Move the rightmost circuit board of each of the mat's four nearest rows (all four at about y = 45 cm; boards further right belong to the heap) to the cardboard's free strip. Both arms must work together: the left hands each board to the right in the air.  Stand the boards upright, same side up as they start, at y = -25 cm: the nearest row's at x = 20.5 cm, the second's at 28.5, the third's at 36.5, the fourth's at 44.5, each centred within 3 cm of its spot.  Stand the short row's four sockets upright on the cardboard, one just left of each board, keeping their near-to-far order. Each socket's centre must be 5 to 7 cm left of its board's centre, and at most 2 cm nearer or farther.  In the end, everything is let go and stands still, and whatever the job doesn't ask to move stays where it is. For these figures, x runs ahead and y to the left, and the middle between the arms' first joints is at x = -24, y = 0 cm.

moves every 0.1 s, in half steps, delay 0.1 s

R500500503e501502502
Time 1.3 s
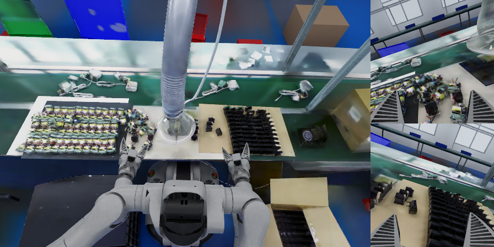C557 R577772385507538592595468506119e544733226 L441768390501537593595529487119e386706251

R496500508501500504500e508508504
R494502515503502510500e516518508
R493506523506504513500e524526511
R488510530504504515500e531536516
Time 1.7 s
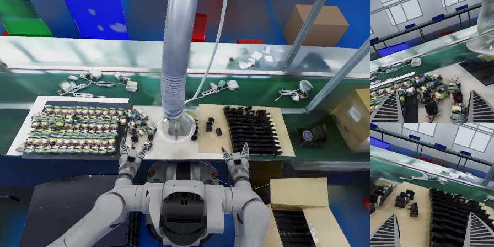C557 R576772388506536593596474504119e546736227 L441768390501537593595529487119e386706251

R483514536504502518500e539544523
R478516543503500520500e545550531
R479522545502502522500e550554537
R477524549499502521500e556556545
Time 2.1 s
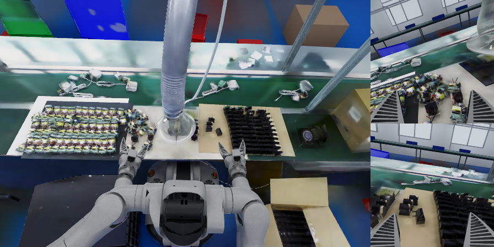C557 R572775394503535593599486502119e553744231 L441768390501537593595529487119e386706251

R473530549495498519500e561558554
R471534551494496518500e564556562
R471536551491496515500e566552568
R474536548489496511500e568548574
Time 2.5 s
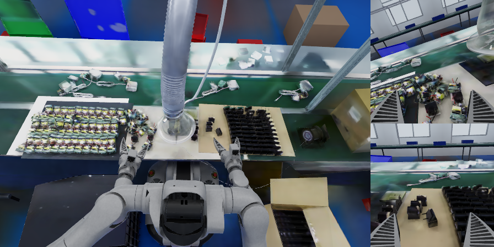C557 R566783405496540591600504503119e567755243 L441768390501537593595529487119e386706251

R478534546488494507500e569542578
R481534543487494506500e567534582
R485530540486494501500e567528585
R494524535485492497500e567520588
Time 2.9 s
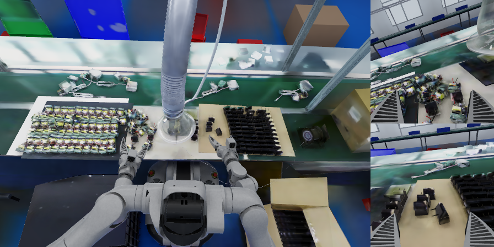C557 R561791412490549586599510505119e580762259 L441768390501537593595529487119e386706251

R499518531485492494500e564512587
R509512528487492493500e558506584
R514506524488492491500e555500579
R519500521489494489500e549494576
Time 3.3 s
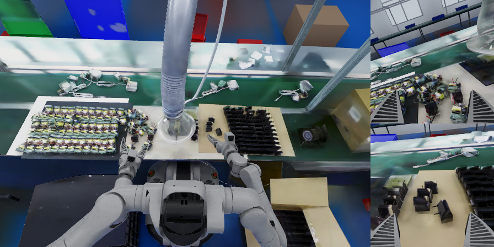C557 R561795416487559580599508510119e591764274 L441768390501537593595529487119e386706251

R520494520489494489500e546490571
R524490517491494489500e538488561
R525488516494496489500e533486548
R519490511495496491500e525488539
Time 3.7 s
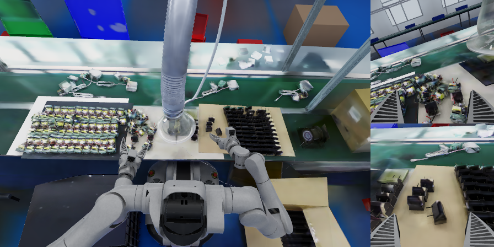C557 R564795419488565575599503513119e598762285 L441768390501537593595529487119e386706251

R516490508497498492500e519490528
R509494505e511494517
R505498503e503498508
hold
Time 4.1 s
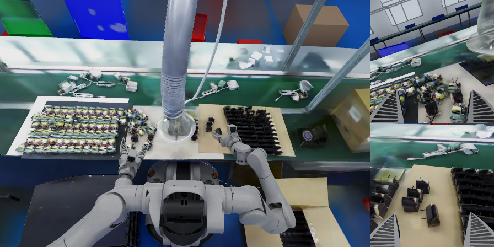C557 R567793420490566574599500513119e602760289 L441768390501537593595529487119e386706251

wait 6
R501518502504488502495
R501538502511478504495
R504560505506486501490
R499568508500496500490
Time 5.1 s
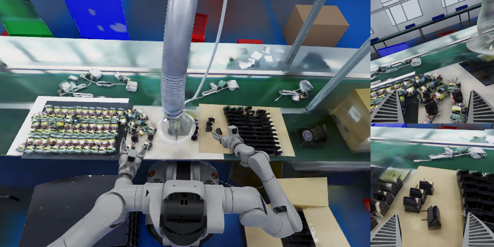C557 R566798422482563576597500523112e606757284 L441768390501537593595529487119e386706251

R501544517500502500490
R502526522503502500490
R500520520503500500490
R500518516503500500490
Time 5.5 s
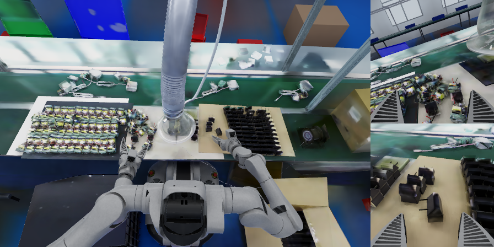C557 R565808423481564575597501524094e606757283 L441768390501537593595529487119e386706251

R501506512502502499490
R502498509502502499490
R501496504501500502490
R500498500501500502490
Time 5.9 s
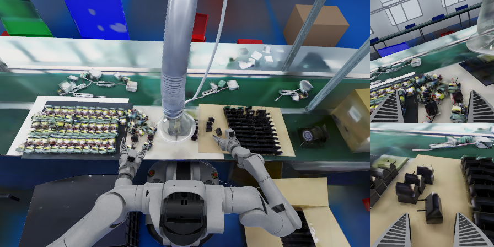C557 R565810425481563575597500524075e605758284 L441768390501537593595529487119e386706251

R502498503500500500490
R501498502500500500490
R501498502500500500490
R500500500500500500490
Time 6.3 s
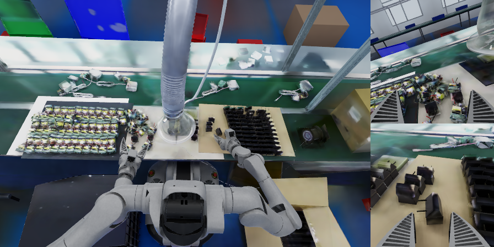C557 R565810425482563575597500524057e606757284 L441768390501537593595529487119e386706251

R500500500500500500490
R500500500500500500490
R500500500500500500490
R500500500500500500490
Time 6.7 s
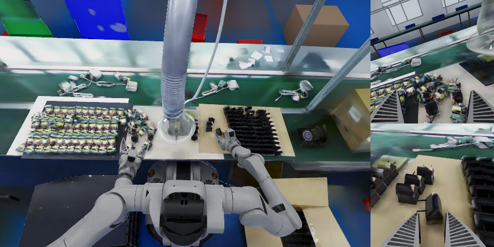C557 R566810425482563575597500524042e606757284 L441768390501537593595529487119e386706251

R499500498500500500490
R499500498500500500490
R500500500500500500490
R499500498500500500490
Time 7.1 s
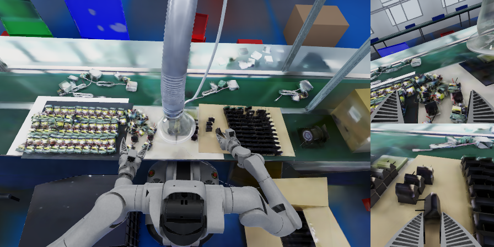C557 R566810425482563575597500523027e606757284 L441768390501537593595529487119e386706251

R499500498500500500490
R500500500500500500495
R500502500500500500495
R500482500500500500495
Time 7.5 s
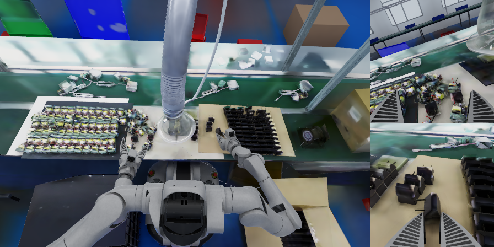C557 R566809425482563575597500523026e606757284 L441768390501537593595529487119e386706251

R500460500500500500505
R500470500
R500488503
hold
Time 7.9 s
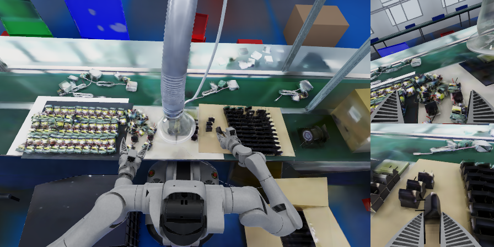C557 R565805425482563575597500523026e606757284 L441768390501537593595529487119e386706251

hold
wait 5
R499500488500486500500
R494500477500474500500
R501506466500466497500
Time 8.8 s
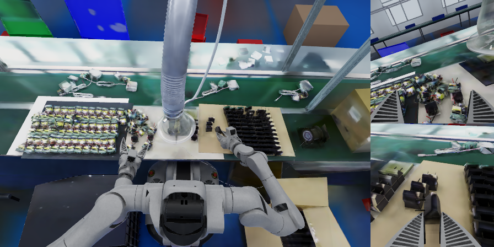C557 R564803423474563574595501533026e610753284 L441768390501537593595529487119e386706251

R497508461499462498500
R499512460499462498500
R499510460499462498500
R499510460500462497500
